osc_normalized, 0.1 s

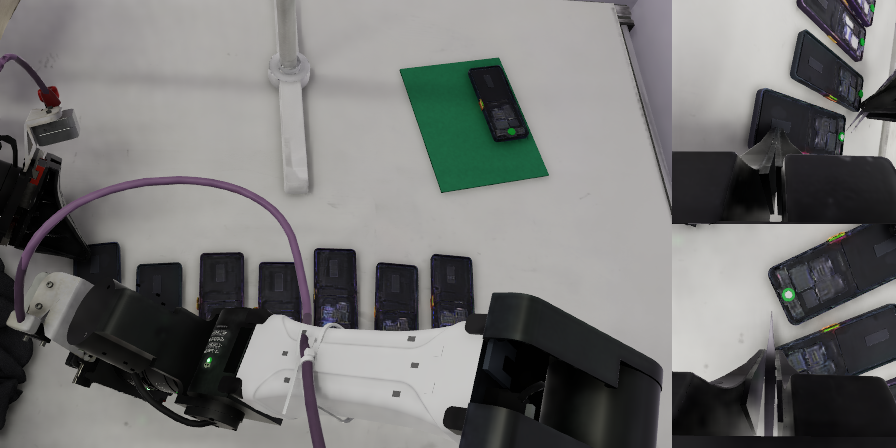R 164 146 33, 25 61 -76, 95 -30 7, 8. L 299 217 26, -14 -87 -47, -72 -24 65, 0. Camera -2 4 722, 44 -11 -89, -2 -99 11

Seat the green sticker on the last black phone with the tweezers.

[0.000, 0.000, 0.000, 0.000, 0.000, 0.000, 1.00, 0.000, 0.000, 0.000, 0.000, 0.000, 0.000, 1.00]
